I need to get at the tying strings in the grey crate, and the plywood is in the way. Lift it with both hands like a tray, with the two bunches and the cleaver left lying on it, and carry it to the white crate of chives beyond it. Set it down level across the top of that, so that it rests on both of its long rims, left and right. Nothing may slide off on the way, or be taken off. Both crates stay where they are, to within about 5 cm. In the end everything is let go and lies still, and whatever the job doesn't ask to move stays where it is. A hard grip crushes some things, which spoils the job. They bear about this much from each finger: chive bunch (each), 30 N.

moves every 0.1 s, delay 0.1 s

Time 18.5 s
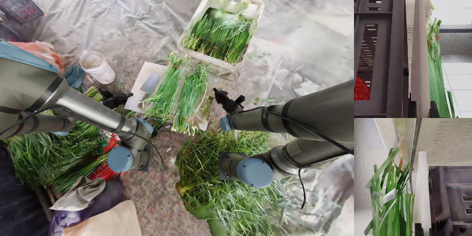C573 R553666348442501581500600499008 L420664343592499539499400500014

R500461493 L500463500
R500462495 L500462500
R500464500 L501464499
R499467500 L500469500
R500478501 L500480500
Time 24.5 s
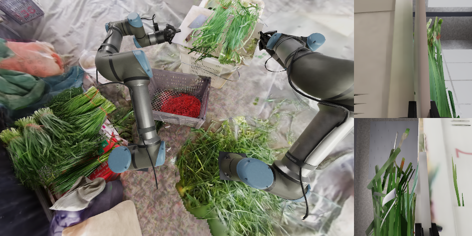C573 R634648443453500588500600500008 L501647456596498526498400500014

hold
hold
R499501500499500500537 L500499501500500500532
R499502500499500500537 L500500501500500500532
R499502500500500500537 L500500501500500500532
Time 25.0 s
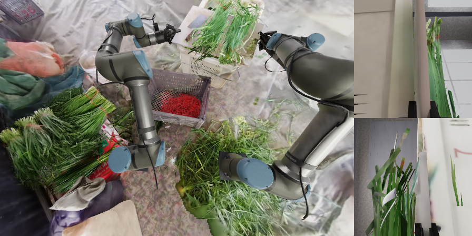C573 R634648443453500588500600500014 L501647456596498526498400499019

R500502500500500500526 L500502500499500500522
R502503496499500500513 L496503499499500500510
R505502492 L492503498
R512501479 L477503494
R518499469 L465501490
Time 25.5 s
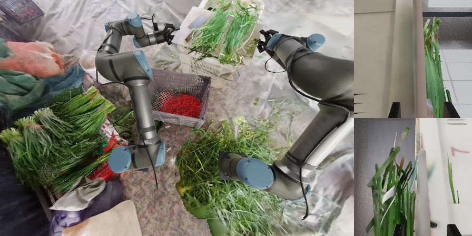C573 R634649442453501588500600499045 L499648455596498526498400500046

R521499463 L458498488
R520498465 L460499488
R514498475 L472499492
R509498485 L483499495
R504499495 L494498498
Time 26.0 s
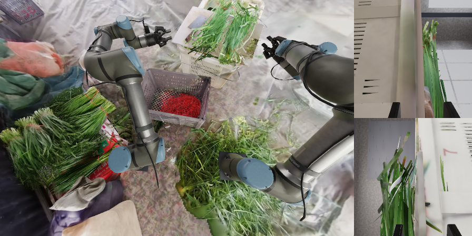C573 R642649428453501588500600499045 L484648451596499526499400500046

R502499498 L497499498
L499499499
hold
L499498499
hold
hold
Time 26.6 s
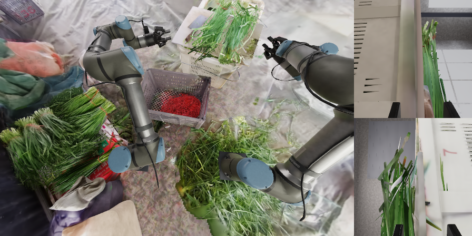C573 R642649427453501588500600499045 L483648451596499526499400500046

hold
hold
hold
hold
hold
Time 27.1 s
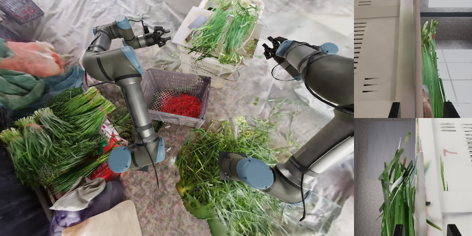C573 R642649427453501588500600499045 L483648451597499526499400500046

hold
hold
hold
hold
hold
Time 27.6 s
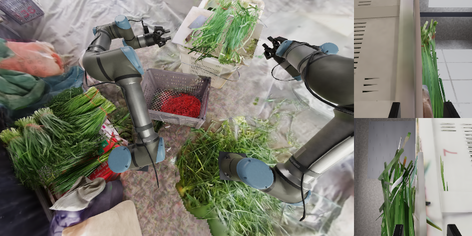C573 R642649427453501588500600499045 L483647451597499526499400500046

hold
hold
hold
hold
hold
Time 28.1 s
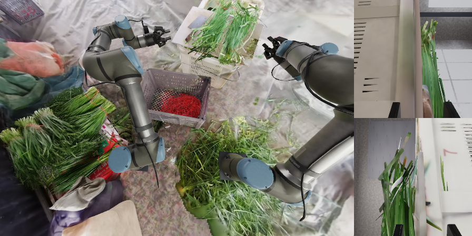C573 R642649427453501588500600499045 L483647451597499526499400500046

done
